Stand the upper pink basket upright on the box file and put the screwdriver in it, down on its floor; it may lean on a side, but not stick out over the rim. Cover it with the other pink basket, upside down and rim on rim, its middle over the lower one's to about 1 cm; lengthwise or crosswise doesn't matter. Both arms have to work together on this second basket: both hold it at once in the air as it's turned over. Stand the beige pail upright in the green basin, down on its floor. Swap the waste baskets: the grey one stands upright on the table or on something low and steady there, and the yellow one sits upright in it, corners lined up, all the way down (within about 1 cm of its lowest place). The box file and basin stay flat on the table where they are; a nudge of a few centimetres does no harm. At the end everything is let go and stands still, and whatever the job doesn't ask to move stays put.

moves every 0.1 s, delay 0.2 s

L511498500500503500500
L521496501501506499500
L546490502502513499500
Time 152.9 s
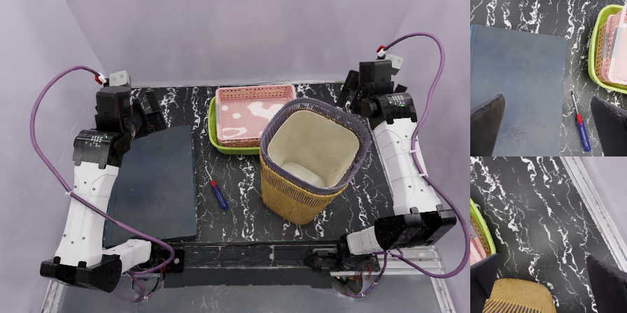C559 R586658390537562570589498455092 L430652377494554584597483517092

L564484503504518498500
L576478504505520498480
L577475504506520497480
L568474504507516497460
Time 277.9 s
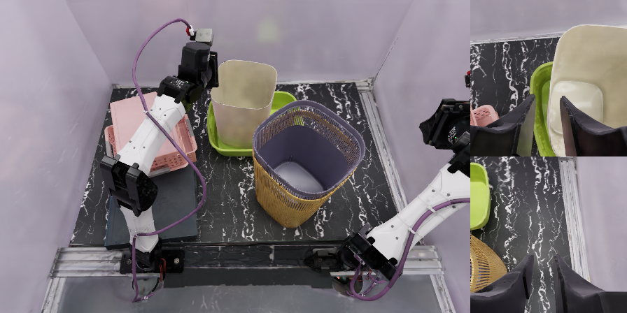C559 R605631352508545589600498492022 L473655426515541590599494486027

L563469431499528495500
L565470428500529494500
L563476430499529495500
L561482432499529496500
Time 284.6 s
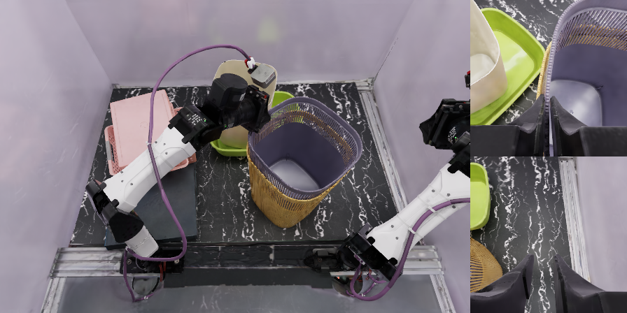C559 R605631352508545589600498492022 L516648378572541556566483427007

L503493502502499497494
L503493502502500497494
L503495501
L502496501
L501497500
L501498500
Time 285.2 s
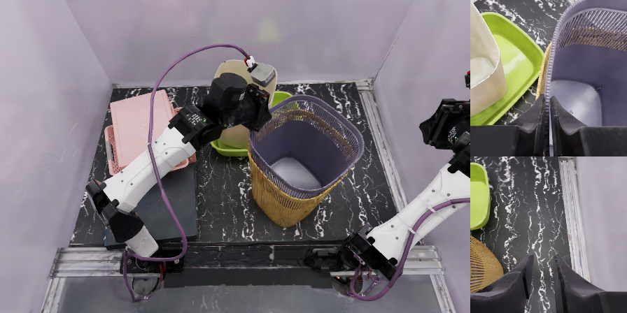C559 R605631352508545589600498492022 L516647378573539557566483427007

hold
hold
hold
hold
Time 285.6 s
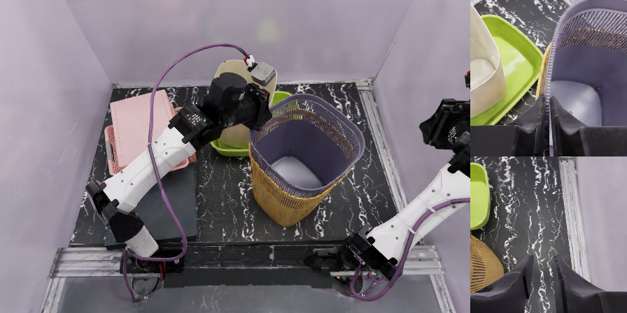C559 R605631352508545589600498492022 L517646378573538557566483427007

L498499497497500502494
L496498494494500503494
L495486492492500503494
L493478490490500503494
L492473489491500502494
L491475488491500501494
L488481486493500501494
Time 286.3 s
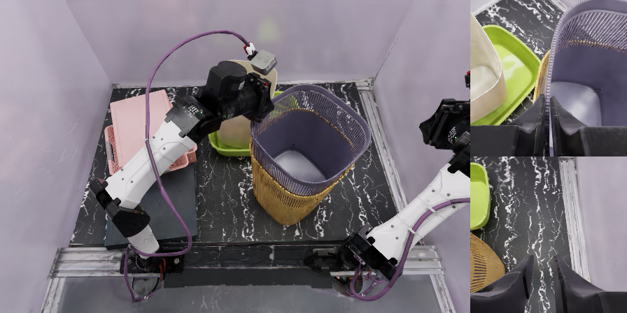C559 R605631352508545589600498492022 L517636379574535558566482427007

L486484485494501500494
L483486483495501499494
L482486482496501498494
L481486480497501497494
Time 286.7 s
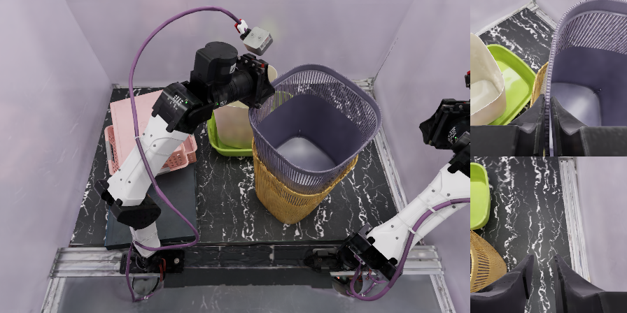C559 R605631352508545589600498492022 L515619377576525560564481426007

L478483477498501496494
L473474473500501495494
L470467470501502493494
L470466469502502492494
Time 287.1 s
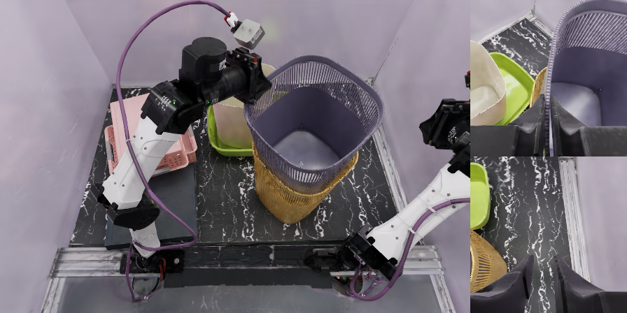C559 R605631352508545589600498492022 L512614375577521560564480426007

L471469470502502492494
L472473470502502493494
L474474472502502492494
L476475475502502492494
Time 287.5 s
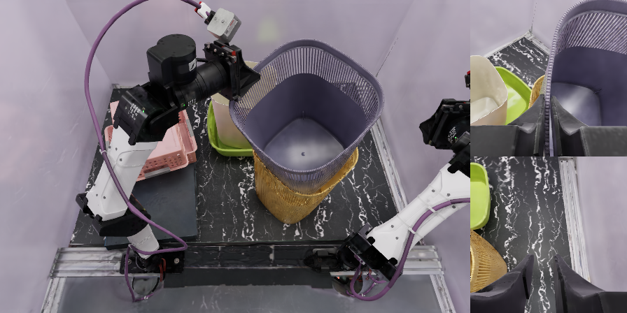C559 R605631352508545589600498492022 L504601369579509561562480424007

L477477477503502492494
R500499500 L478477479503501492494
L478477480503501491494
R494501504501497501500 L478476481503501491494
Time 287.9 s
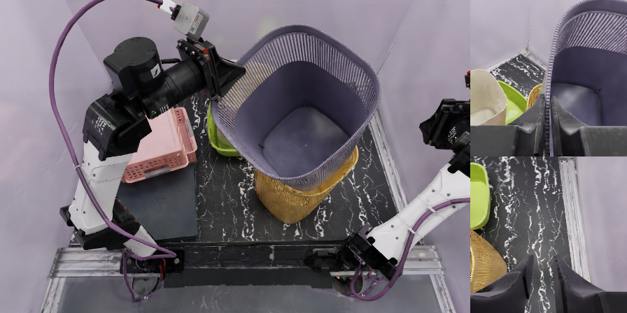C559 R605631352508545589600498492022 L496590361579496561559480422007

R487502508501493501500 L477476482504501490494
R472508517501486503500 L469481489503496492494
R460511524502479504500 L461487496502491493494
R450513528503475505500 L453494504500486496494
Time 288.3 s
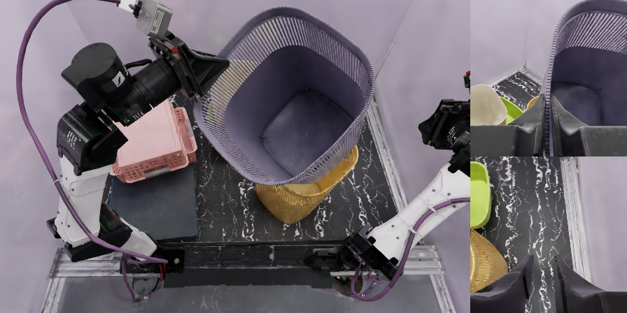C559 R604632353506546588600499494022 L488580355578483560557481420007

R449511528504474505500 L450502511498482498494
R447509528505473505500 L450508514495481500494
R446508528505473505500 L453514516493480501494
R445509528505473506506 L464518515492484501494
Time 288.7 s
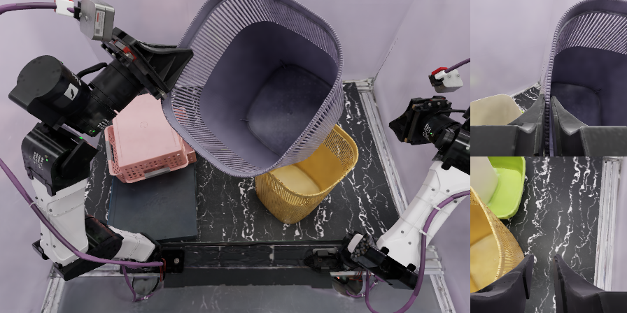C559 R591639361482548586598505518022 L472573354568472568566482427007

R445509528505474506506 L474521512491488502494
R446511528505475507505 L487522509490493502494
R447512527504475507500 L495522509490497502494
R456510521503480506500 L501523510489499502494
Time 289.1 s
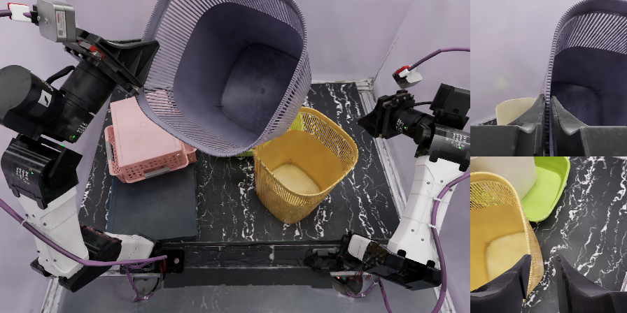C559 R576645368457546578589509544027 L459571355554469578578483439007

R465506516502484505500 L502523511489499502494
R478500509503490504500 L502523510489499501494
R486497504503493503500 L502522510490499501494
R490496501503496503500 L502520510491499501494
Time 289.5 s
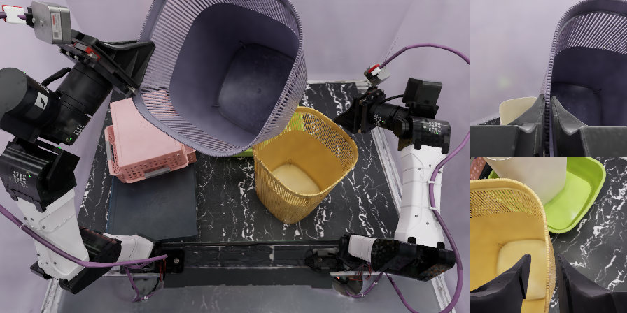C559 R564651375442545568580513559028 L458572355554470579578483440007

R491496499502496502500 L501517509492499501494
R492497499502496502500 L500513507494499501494
R491496498502496502500 L499507504497499500494
R492496498501497502500 L499502503
